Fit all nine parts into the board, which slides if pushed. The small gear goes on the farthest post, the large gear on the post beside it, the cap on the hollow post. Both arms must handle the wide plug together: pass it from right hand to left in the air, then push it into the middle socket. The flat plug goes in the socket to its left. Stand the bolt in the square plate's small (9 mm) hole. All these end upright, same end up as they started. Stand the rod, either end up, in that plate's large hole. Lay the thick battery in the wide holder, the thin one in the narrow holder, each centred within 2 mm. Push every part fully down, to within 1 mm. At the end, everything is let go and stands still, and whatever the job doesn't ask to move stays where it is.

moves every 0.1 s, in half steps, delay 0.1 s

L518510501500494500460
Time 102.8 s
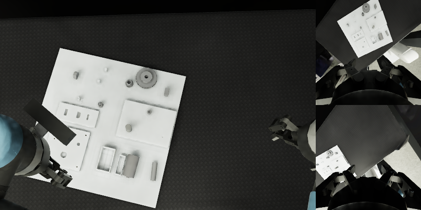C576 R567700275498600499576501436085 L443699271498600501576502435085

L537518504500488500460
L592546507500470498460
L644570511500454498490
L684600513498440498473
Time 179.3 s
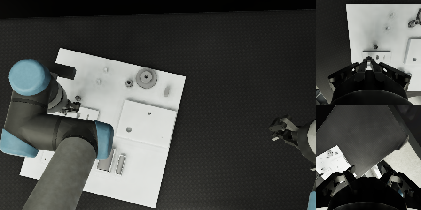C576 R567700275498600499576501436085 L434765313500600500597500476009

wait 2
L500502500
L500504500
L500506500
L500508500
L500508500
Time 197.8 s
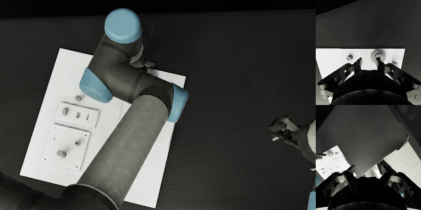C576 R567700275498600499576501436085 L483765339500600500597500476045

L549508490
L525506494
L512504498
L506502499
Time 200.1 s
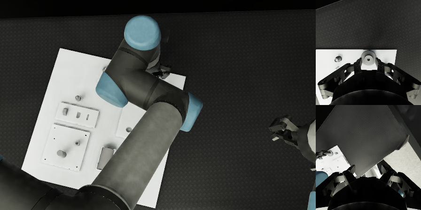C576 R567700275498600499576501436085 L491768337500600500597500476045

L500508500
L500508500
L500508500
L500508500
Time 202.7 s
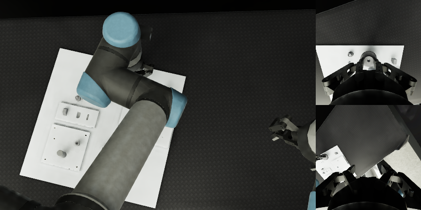C576 R567700275498600499576501436085 L480762337500600500597500476031

L359494490
L406500493
L443506497
L469506499
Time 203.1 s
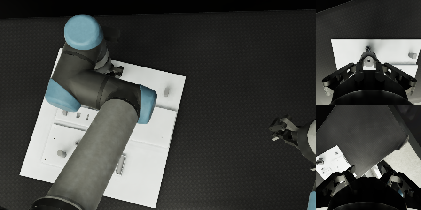C576 R567700275498600499576501436085 L460762335500600500597500476031

L486506500
L492504501
L496502501
hold
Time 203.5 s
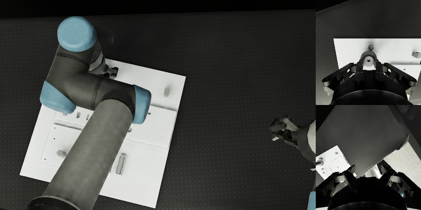C576 R567700275498600499576501436085 L457763335500600500597500476031

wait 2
L498502500
L498504498
L498506498
L500506498
L500508500
L500508500
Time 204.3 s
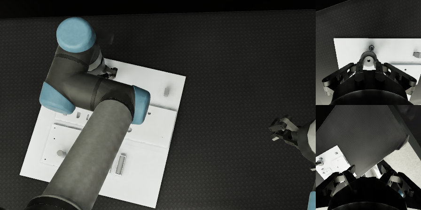C576 R567700275498600499576501436085 L457764335500600500597500476031

L502508500
L502506500
L502506500
L502504500
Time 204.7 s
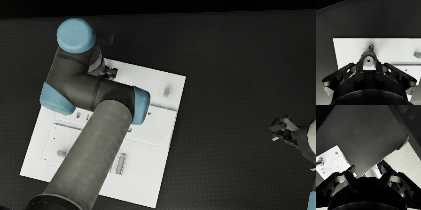C576 R567700275498600499576501436085 L457765335500600500597500476031

L502504500
L502504500
L502504500
L502504500
L502504500
L502504500
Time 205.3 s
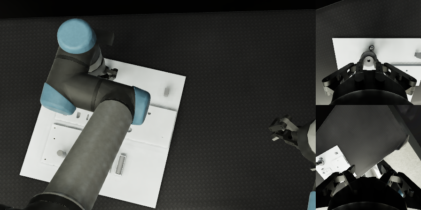C576 R567700275498600499576501436085 L457765335500600500597500476031

L500506500
L500508498
L498508498
L498508498
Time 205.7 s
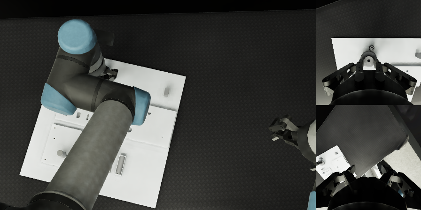C576 R567700275498600499576501436085 L457766335500600500597500476031

L498508500
L500508500
L500506500
L500506500
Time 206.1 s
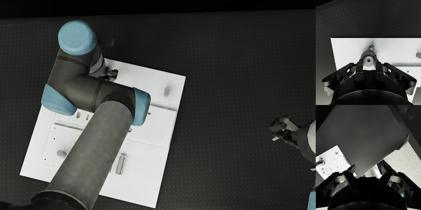C576 R567700275498600499576501436085 L457767335500600500597500476031

L498506500
L498506500
L498506500
L498506500
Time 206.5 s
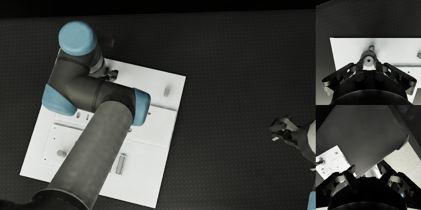C576 R567700275498600499576501436085 L457768335500600500597500476031

L500506500
L500508500
L498508500
L498508500
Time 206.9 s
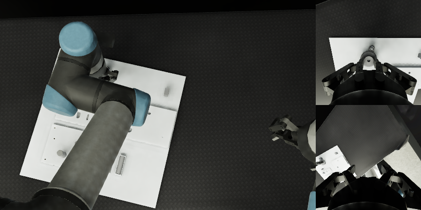C576 R567700275498600499576501436085 L457769335500600500597500476031

L498506500
L498506500
L500504500
hold
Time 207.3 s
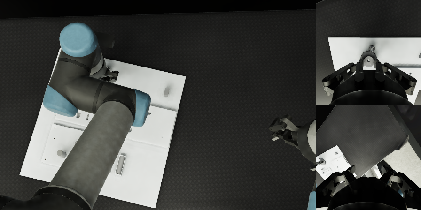C576 R567700275498600499576501436085 L457770335500600500597500476031

hold
hold
L498502500500500500514
L498502500500500500507
L498502500500500500507
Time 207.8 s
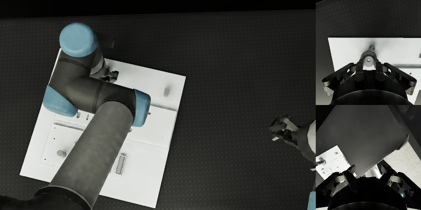C576 R567700275498600499576501436085 L457770335500600500597500476031

L498502500500500500507
L498502500500500500505
L498500500
hold
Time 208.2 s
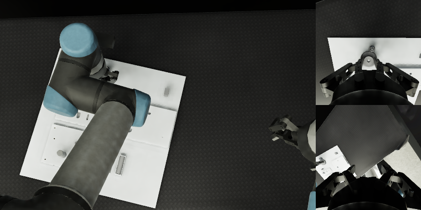C576 R567700275498600499576501436085 L457770335500600500597500476038

hold
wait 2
R493506507498498500460 L500490500
R484514515496496503460 L500482500
R466528530491492506460 L502458500
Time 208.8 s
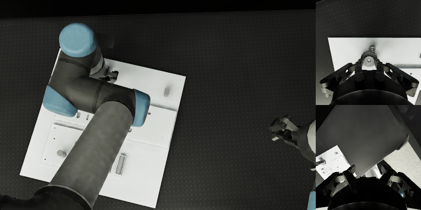C576 R567700275498600499577501436085 L457770335500600500597500476038

R452542544485490506460 L502436500
R433558561479486509460 L500416500500492500500
R417572576476482512471 L500402498500484500500
R401586589472478513479 L496396490502462500500
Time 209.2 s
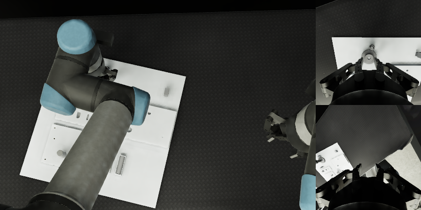C576 R562705279495600493579500439044 L456765334500600500597500477038

R389598601468476515481 L493392483502442500500
R379604607464474516495 L490392475502418500488
R374610611464474518500 L487390470502398500488
R371612614462472518500 L484406466502386500488
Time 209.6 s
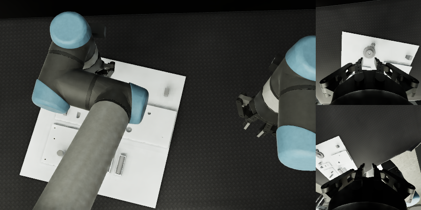C576 R551714289491598482584497446024 L456754333500600500600500493038

R371614614462472518500 L482422462502378500490
R370614612462472518500 L482446462502374500500
R370614612462472518500 L481466460502372500500
R370616612462472518500 L481480458500372500500
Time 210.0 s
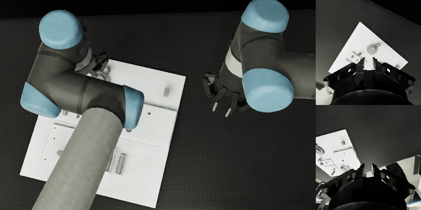C576 R536727303487593465590496456025 L454744329500600500592500540026

R370616612460472519500 L479488459500372500500
R377616605462474516500 L479492457500372500500
R386616597466476516500 L479494457500372500500
R402612583472478513500 L481496456502372500500
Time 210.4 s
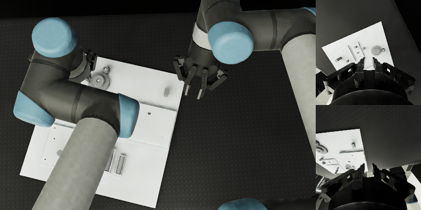C576 R519742318485584448595497469025 L451742323500600500553501585026

R418606568476482512500 L481496456502372500500
R437596551481486509500 L481496458502372500500
R453586536485490506500 L481498458502372500500
R469568523490494504500 L481500460500380500500
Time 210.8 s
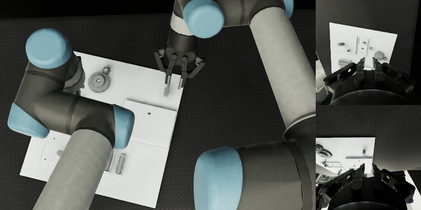C576 R510754327485578439597499476025 L449742318500600500509500600026

R480554513494496503500 L484504464500388500500
R489538506 L487504470500410500500
R492524503 L490504477502430500500
R494514501 L494502485502454500500
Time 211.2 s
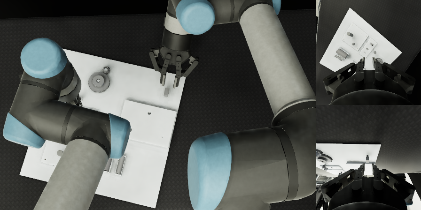C576 R507762330486575436598500478025 L447743313500600499457501590026

R496508501 L497500492502472500500
R496506501 L497498496502486500500
R496504501 L500496498502492500500
R496504501 L500496500
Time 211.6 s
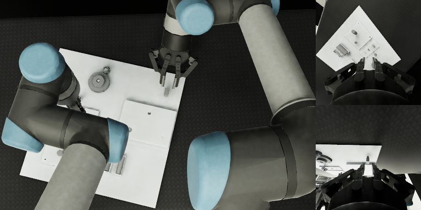C576 R507763330486575435598500478025 L446744312500600499444500583026

L500496500
L500496500
hold
hold
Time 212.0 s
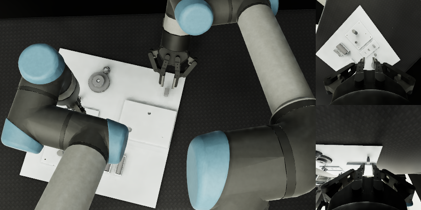C576 R506763330486575435598500479025 L446744312500600500443500582026

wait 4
R502500500
R500502500
R500504500
R500506500
R500508500
R500508500
R500508500
R500510500
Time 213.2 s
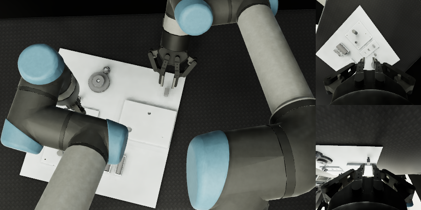C576 R506764330486575436598500479025 L446743312500600500443500582026

R500510498
R500510498
R500510498
R500512498
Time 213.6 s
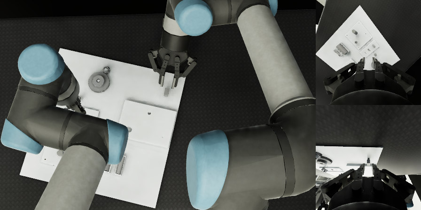C576 R506764330486575436598500479025 L446743312500600500443500582026

R500512498
R500512498
R502512498
R502510498
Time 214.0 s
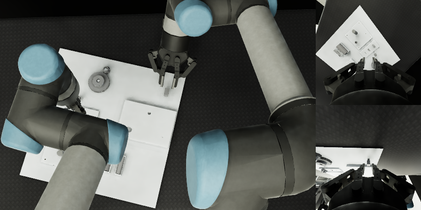C576 R506765330486575436598500479025 L446743312500600500443500582026

R502510498
R502512498
R502512498
R502512498
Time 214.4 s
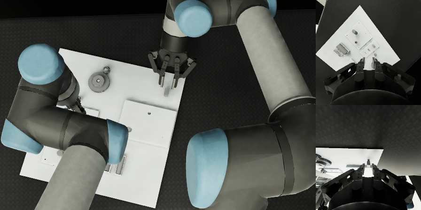C576 R506766330486575436598500479025 L446743312500600500443500582026

R502512498
R502510498
R502510498
R502510498
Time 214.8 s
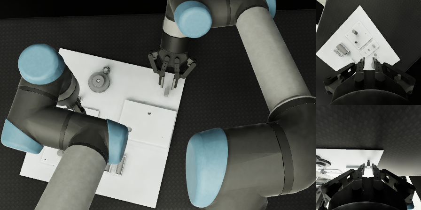C576 R506767330486575436598500479025 L446743312500600500443500582026

R502512498
R502512498
R502512498
R502512498
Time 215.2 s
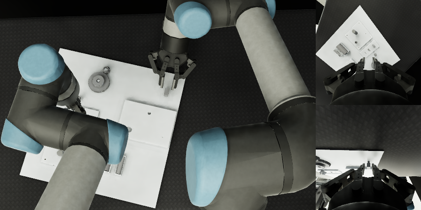C576 R506768330486575436598500479025 L446743312500600500443500582026

R502512498
R502512498
R502512498
R502512498
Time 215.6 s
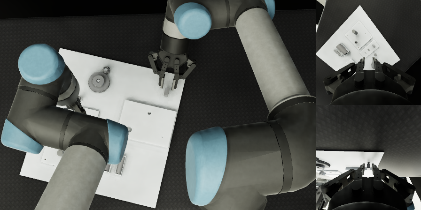C576 R506769330486575436598500479025 L446743312500600500443500582026

R502510498
R502508498
R501506496
R501504496
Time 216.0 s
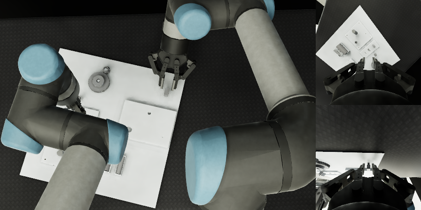C576 R506770330486575436598500479025 L446743312500600500443500582026

R502504498
hold
hold
hold
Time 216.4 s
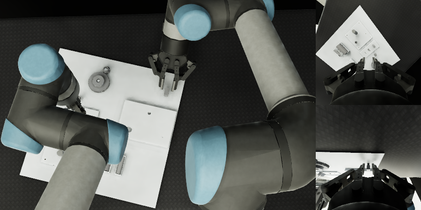C576 R506771330486575435598500479025 L446743312500600500443500582026

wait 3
R500498500500498500476
R500498500500498500476
R500498500500498500476
hold
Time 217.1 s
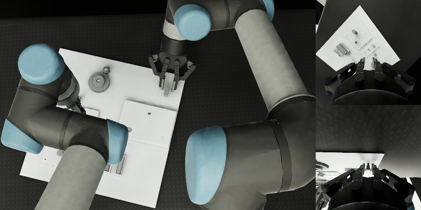C576 R506771330486575435598500479024 L446743312500600500443500582026

R498498500500500500489
R498498500500500500489
R498490500500500500489
R498482500
R498454500
R498428500
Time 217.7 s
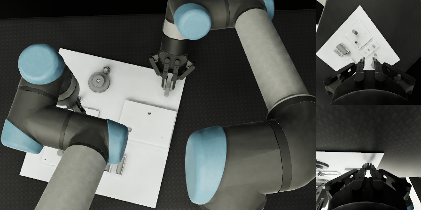C576 R506770330486575435598500479011 L446743312500600500443500582026

R485404496502506500490
R471390495502510500490
R430400483502526500490
R395416474502542500490
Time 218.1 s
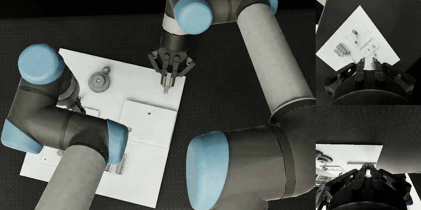C576 R506762330486575435598500478011 L446743312500600500443500582026

R350440463502558500490
R318460454500572500490
R295476450500580502490
R285484446500586502490
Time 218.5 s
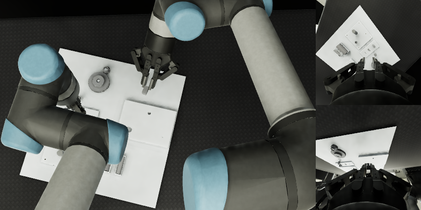C576 R489754326472575440590499457011 L446743312500600500443500582026

R291488447500582502490
R303488449500578502490
R341488457500562502490
R377488465500548502490
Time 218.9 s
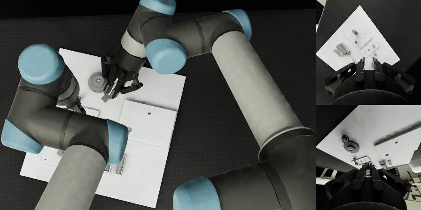C576 R464753320454575453571499429011 L446743312500600500443500582026

R419488477500532502490
R451490486500518502490
R474490490500510502490
R487492494
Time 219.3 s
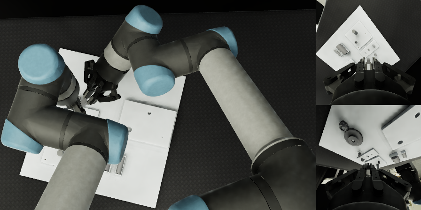C576 R453753317447575461558499419011 L446743312500600500443500582026

R493492497
R495492497
R498492498
R498494498
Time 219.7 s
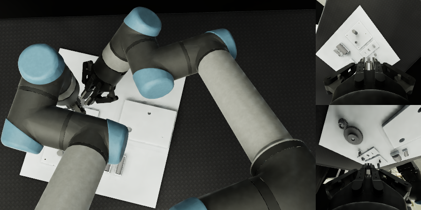C576 R452752316446575462557500418011 L446743312500600500443500582026

R500496500
hold
hold
hold
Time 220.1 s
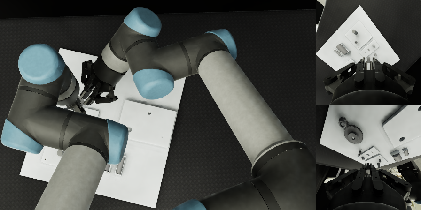C576 R452752316446575462557500418011 L446743312500600500443500582026

hold
L498504500
L496510499
L496510499
L496514499
L496516499
L498520498
L498518498
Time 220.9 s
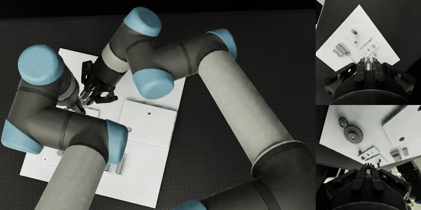C576 R452752316446575462557500418011 L446744312500600501443499582026

L497518496
L497518496
L497518496
L497518496
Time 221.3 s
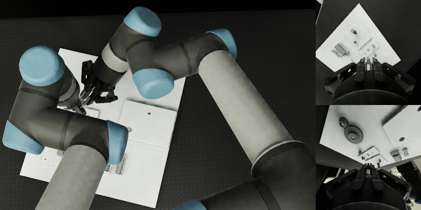C576 R452752316446575462557500418011 L446746312500600501443499582026

L497516496
L498514498
L498512498
L498512498
